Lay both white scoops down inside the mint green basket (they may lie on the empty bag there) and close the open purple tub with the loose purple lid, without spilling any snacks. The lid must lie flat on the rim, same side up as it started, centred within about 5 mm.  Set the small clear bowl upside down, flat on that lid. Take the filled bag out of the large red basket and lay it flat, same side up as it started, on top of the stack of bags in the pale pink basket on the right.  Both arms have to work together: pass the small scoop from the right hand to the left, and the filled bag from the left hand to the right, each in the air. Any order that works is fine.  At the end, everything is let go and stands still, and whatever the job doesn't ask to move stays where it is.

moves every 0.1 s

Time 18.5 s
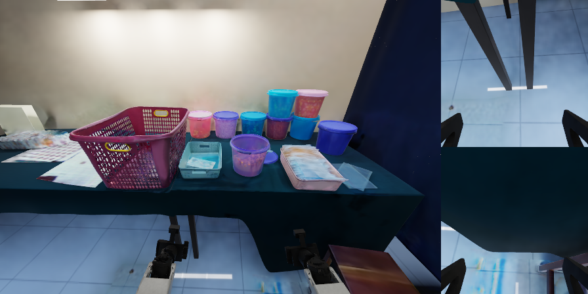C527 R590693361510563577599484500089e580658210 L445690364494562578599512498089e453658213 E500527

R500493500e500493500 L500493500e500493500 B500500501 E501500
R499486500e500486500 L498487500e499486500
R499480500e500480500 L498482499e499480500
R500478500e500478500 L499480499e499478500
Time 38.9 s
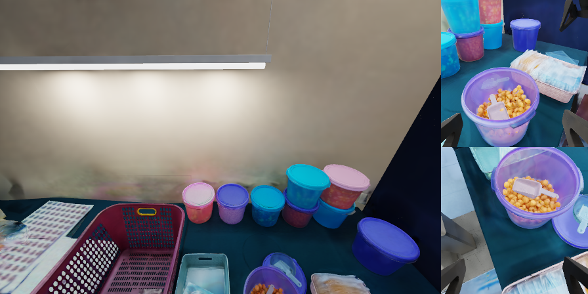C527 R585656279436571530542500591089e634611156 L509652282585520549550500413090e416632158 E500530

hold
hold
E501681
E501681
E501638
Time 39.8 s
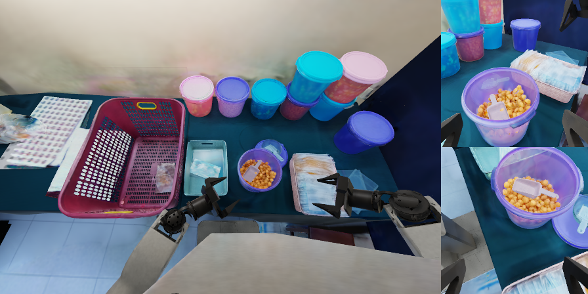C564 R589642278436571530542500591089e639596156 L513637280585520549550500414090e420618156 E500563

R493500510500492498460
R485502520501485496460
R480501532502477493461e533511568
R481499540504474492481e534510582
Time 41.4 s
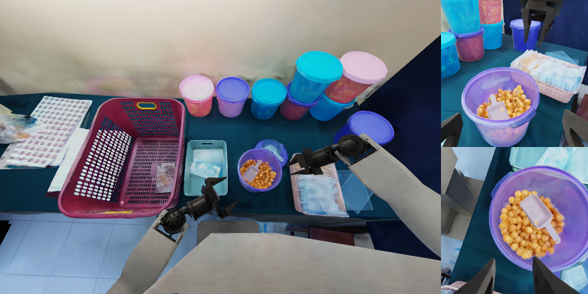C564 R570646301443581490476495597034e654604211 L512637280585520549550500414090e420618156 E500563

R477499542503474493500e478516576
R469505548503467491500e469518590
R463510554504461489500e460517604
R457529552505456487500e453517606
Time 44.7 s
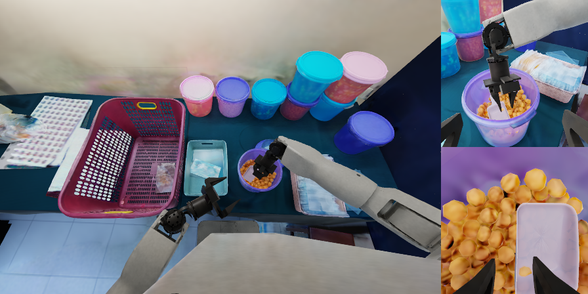C564 R548695308473591468423500563034e633616247 L512637280585520549550500414090e420618156 E500563

R495507495
R497503496
R498500499
R498499499
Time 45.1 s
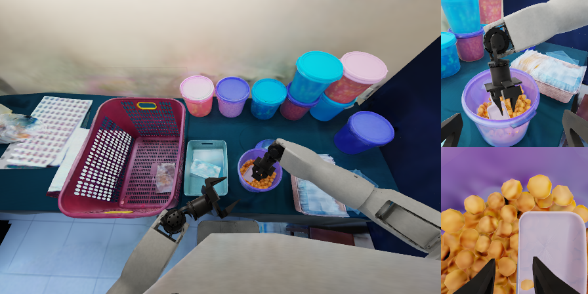C564 R548696306473591467422500563034e632617247 L512637280585520549550500414090e420618156 E500563

R498498500
R499498500
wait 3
R500499500500500500466
R500499500500500500466
R499499500501500500481
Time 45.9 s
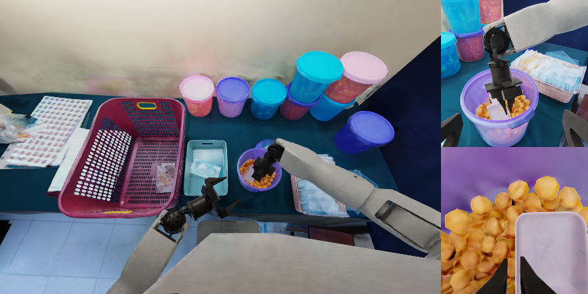C564 R548697306474591466422501563011e632617247 L512637280585520549550500414090e420618156 E500563

R499499501501500501490
R500499502501501501490
R499499502501501501490
hold
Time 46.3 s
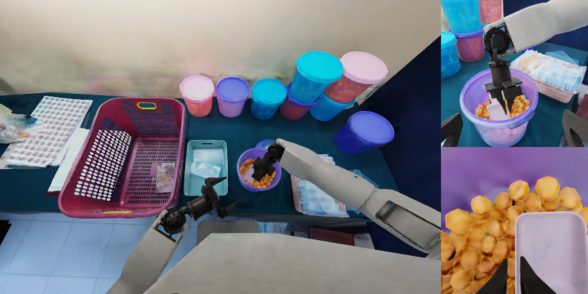C564 R548696306473591467422500563011e632617247 L512637280585520549550500414090e420618156 E500563

hold
hold
hold
hold
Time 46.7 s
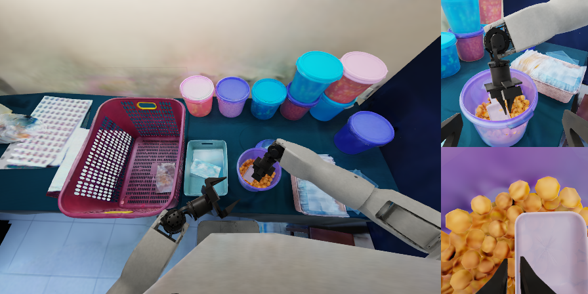C564 R547696306473591467422499563011e632617247 L512637280585520549550500414090e420618156 E500563

hold
R500498500500500500514
R500497500500500500507
R500494500500500499505
R502493499
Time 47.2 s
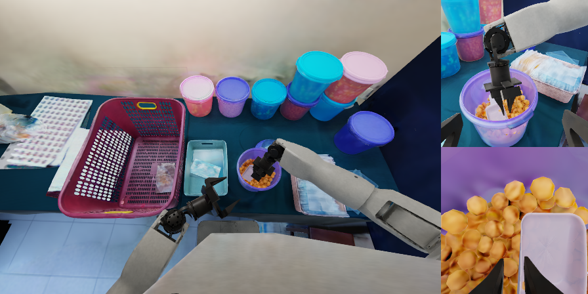C564 R547696307472591468423498564018e632617247 L512637280585520549550500414090e420618156 E500563

R502494499499499499482
R503496499499499499483
R503497499
R503498498
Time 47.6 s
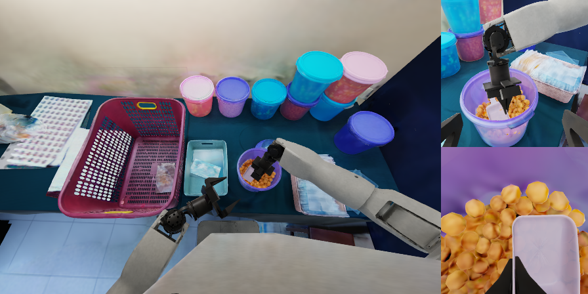C564 R546695307472591468423498564002e632617247 L512637280585520549550500414090e420618156 E500563

R503498498
R503498498
R502498499
hold
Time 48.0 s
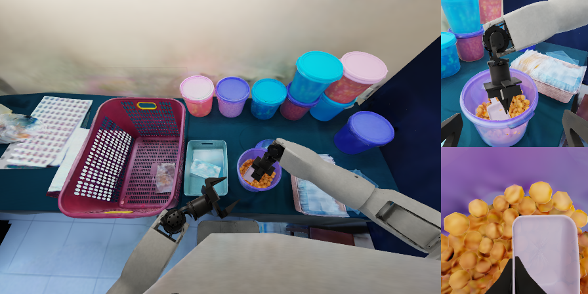C564 R547695306473591468423499563002e632617247 L512637280585520549550500414090e420618156 E500563

hold
hold
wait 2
R500481500
R500462500
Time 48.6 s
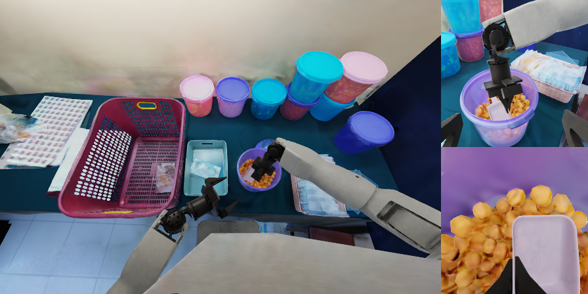C564 R546691305474590466422501563002e633616247 L512637280585520549550500414090e420618156 E500563

R500443503500501501499
R501435506
R496436507501502500499
R489438507501503500499e511478519
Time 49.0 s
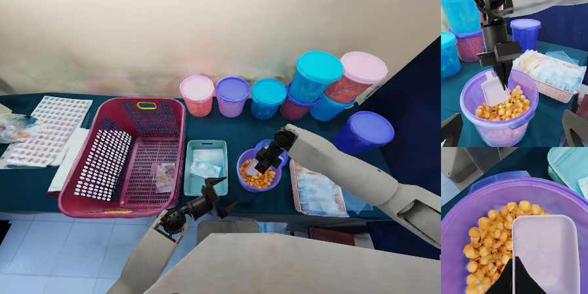C564 R546667307473590467424501565002e637610251 L513637280585520549550500414090e420618156 E500563

R469453513501505500499e494487530
R454463522502506500499
R440479527501507501499
R434491525500507502499
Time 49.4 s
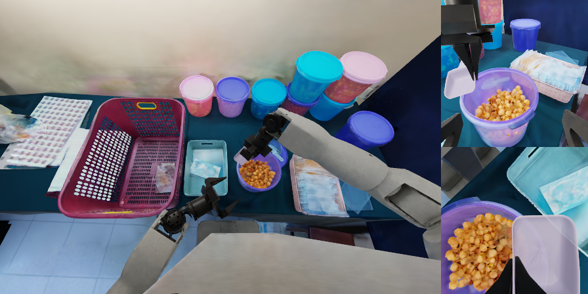C564 R529654316470591471431500572002e629609263 L512637280585520549550500414090e420618156 E500563

R434499523500507501499e454505538
R433499524500507501499e453500539
R434494529501507500499
R433491534502508501499
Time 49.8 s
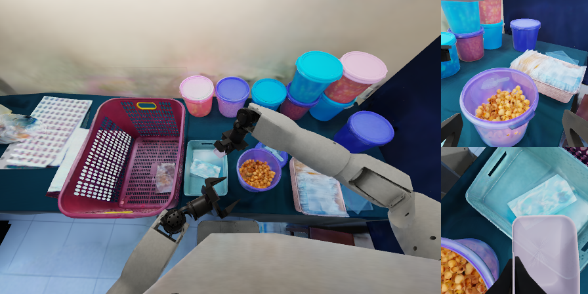C564 R506656324467591474438501579002e611612275 L512637280585520549550500414090e420618156 E500563

R432500527501508501499
R432510523500508501499e442501524
R446532517499506500499e450504513
R461547512499504500499
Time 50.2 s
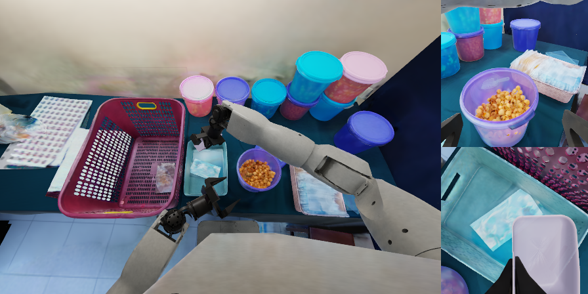C564 R482663333464591478446499584002e591614282 L512637280585520549550500414090e420618155 E500563

R480556506499503501499
R496566499
R502571494498502499499
R501569494
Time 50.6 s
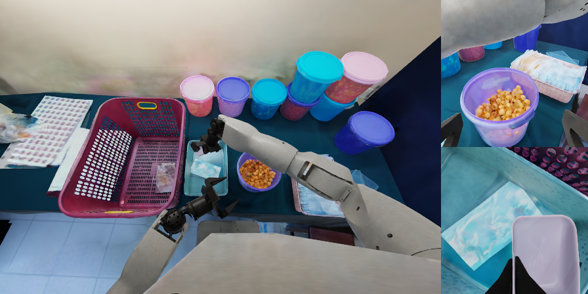C564 R481689336463591479449499586002e582620278 L513637280585520549550500414090e420618156 E500563

R500562496
R495556495499501500499
R495540496
R496526496
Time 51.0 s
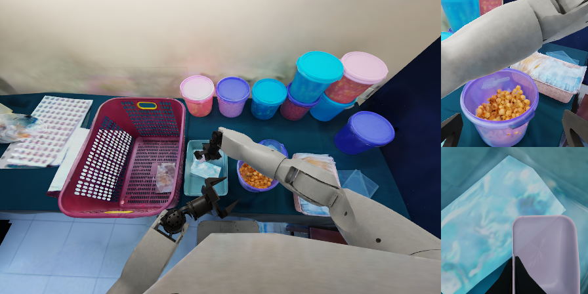C564 R481709334463591479450500587002e574623275 L513637280585520549550500414090e420618156 E500563

R497514498
R498508499
R499504499
hold
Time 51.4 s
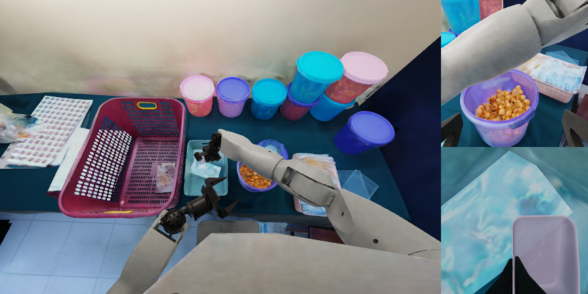C564 R480712334463591479450500587002e572623274 L513637280585520549550500414090e420618156 E500563

hold
hold
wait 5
R500499500500500500527
R500499500500500500527
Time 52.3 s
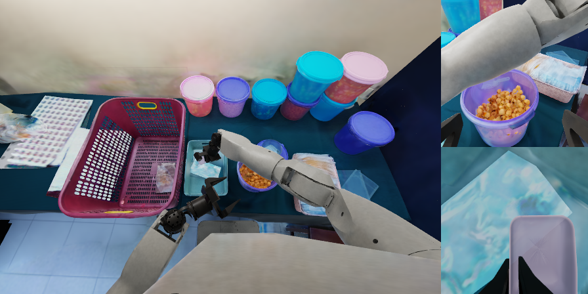C564 R480712334463591479450500587016e572623274 L513637280585520549550500414090e420618156 E500563

R500499500500500500520
hold
hold
hold
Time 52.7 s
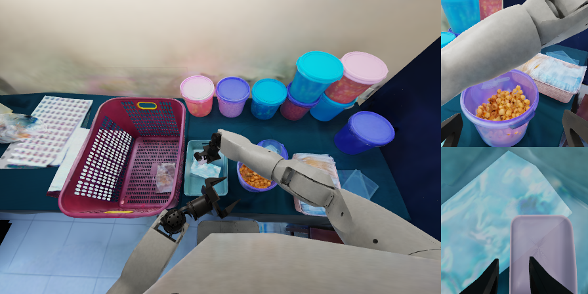C564 R480712334463591479450500587027e572623274 L513637280585520549550500414090e420618156 E500563

hold
R500484500
R500469500
R499474500
R503489504
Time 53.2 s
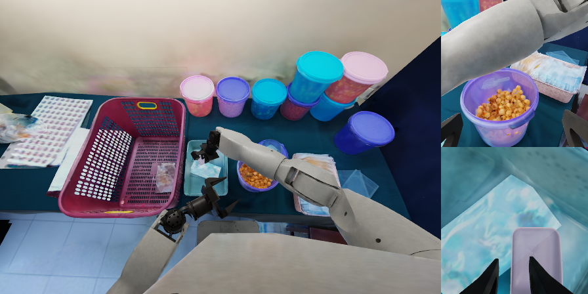C564 R478704333462590479449499586027e574623275 L513637280585520549550500414090e420618156 E500563

R506499503
R504500501
R502499501
hold
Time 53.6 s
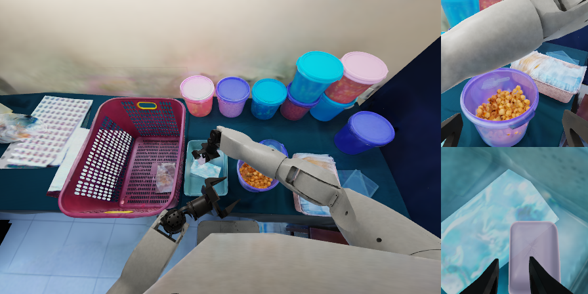C564 R479704334463590479450499586027e575623275 L513637280585520549550500414090e420618156 E500563

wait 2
R501481500499497501509
R500462500498493503509
R500443503499490504505
R500431508499489505500
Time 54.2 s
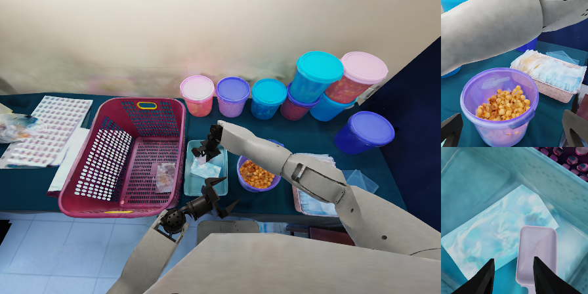C564 R479690332463588471441502581035e580620278 L513637280585520549550500414090e420618156 E500563

R503428508499488506500
R506431506500487505500
R524443504505484503500
R539452505510481502500
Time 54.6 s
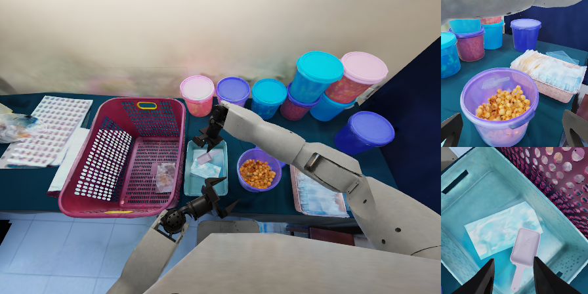C564 R484665333464586465425495566035e589613284 L513637280585520549550500414090e420618156 E500563

R558472506514481499500
R568489507517482497500
R572499505518483495500e563474494
R572504502518482495500e563474489
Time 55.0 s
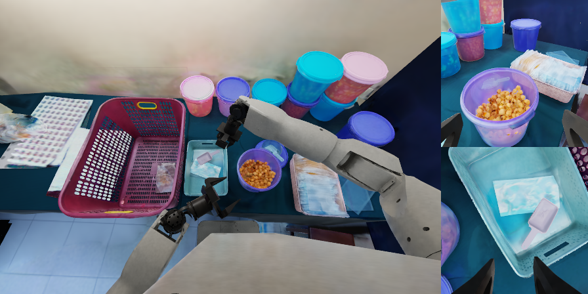C564 R507661334474594477411486544035e609606283 L512637280585520549550500414090e420618156 E500563

R574502503519481496500e563475483
R574498506519482497500e561476477
R555499504513488497500e544482482
R555501502513488497500e542483478
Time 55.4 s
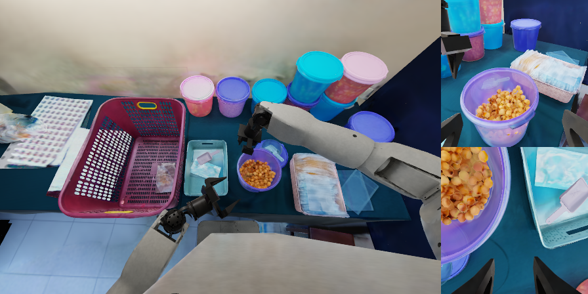C564 R530661337481598494404483522035e628599277 L512637280585520549550500414090e420618156 E500563

R536501500509491498500
R538501498509490498500
R526501499508492498500
R541502496510489497500
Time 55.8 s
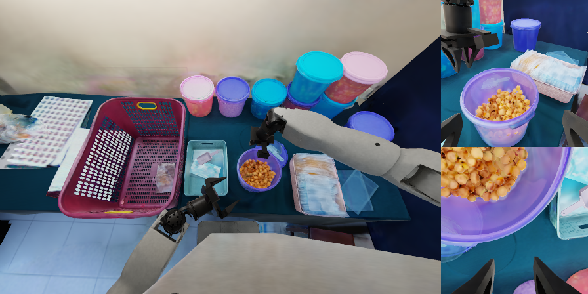C564 R542661337483598505402482506035e639594270 L512637280585520549550500414090e420618156 E500563

R558503501515485497500
R572505499517483496500
R580507498517482494500e549468453
R578519492513481491500e540470458
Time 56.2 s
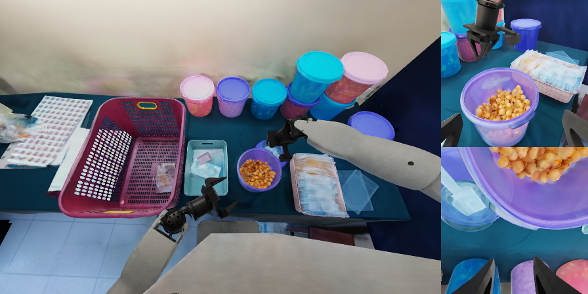C564 R564663339484596523403488481035e653586258 L512637280585520549550500414090e420618156 E500563

R574529487510480489500e531474465
R558538484503484487500e517485480
R540540484498489487500
R517528491497493492500
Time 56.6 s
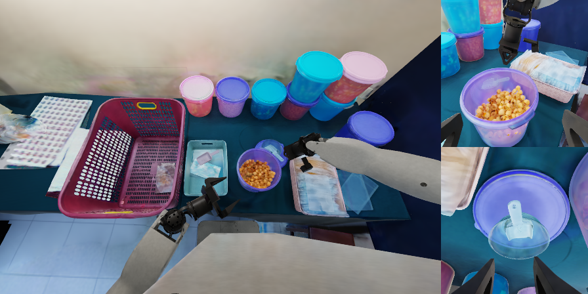C564 R587679332496597524408505462035e660581250 L513637280585520549550500414090e420618156 E500563

R502517494497495496500
R498506500499497498500
R498501500e499496506
Re500495505
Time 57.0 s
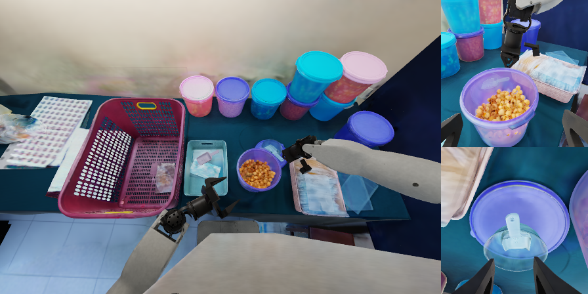C564 R587683331497598522409507458035e659582251 L512637280585520549550500414090e420618156 E500563

R498496503
R498495505
R498497503
hold
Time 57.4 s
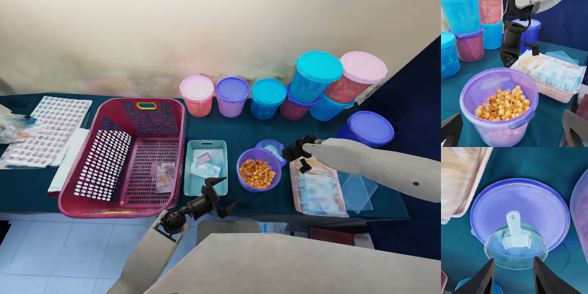C564 R586682332497597522409507458035e658582252 L512637280585520549550500414090e420618156 E500563

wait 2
R500512503
R500526506
R500534506500499499500
R497536503
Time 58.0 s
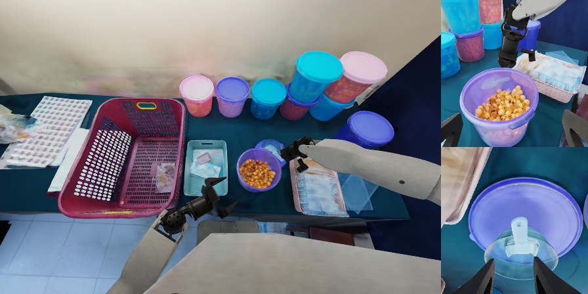C564 R587691335497597523410507458035e655585254 L512637280585520549550500414089e420618156 E500563

R497535504499498500500e486510513
R498533505e486510513
R499523507
R498514509
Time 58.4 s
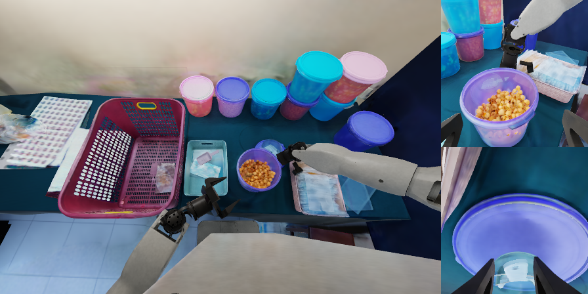C564 R587703336497598522410507456035e651590258 L513637280585520549550500414089e420618156 E500563

R498508504
R498503500
hold
hold
hold
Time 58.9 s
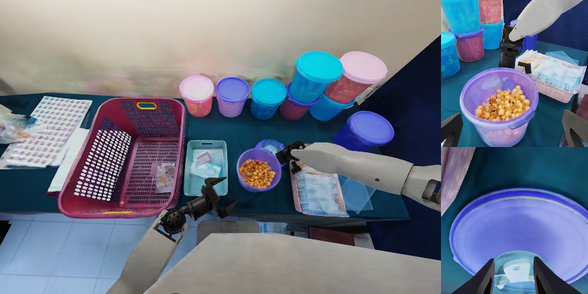C564 R586704337497597522410507457035e650591259 L513637280585520549550500414089e420618156 E500563

R500500499500500500465
R500500499500500500465
R500500499500499500479
R500499499500500500484
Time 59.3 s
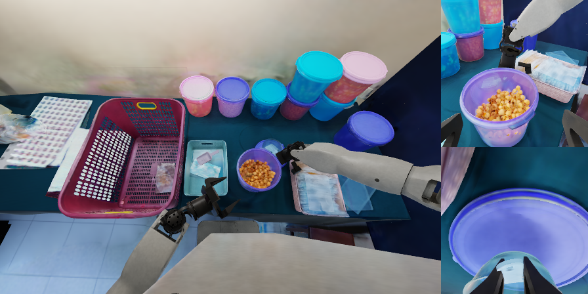C564 R586705337497597523410507456017e650591259 L513637280585520549550500414089e420618156 E500563

R500498500500500500484
R500499500500500500484
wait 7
R504490496500508498490 L501499500501500499500
R509481493500515496490 L502499500503500498500
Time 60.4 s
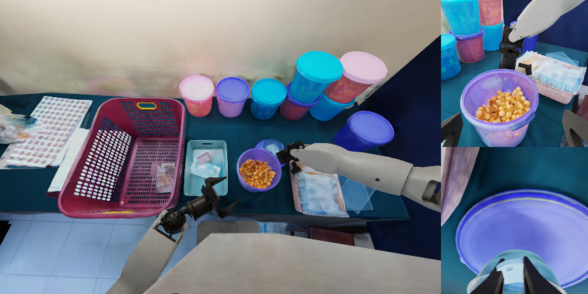C564 R587703337501597523407509463017e650591258 L513637281585518549550501413089e420618155 E500563

R506472492499520496490 L503498499505500496500
R511467495498524496490 L504500498506500495500
R506464502497525497490 L505500499506500495500
R503463507496526498490 L505500499506500495500e500500501
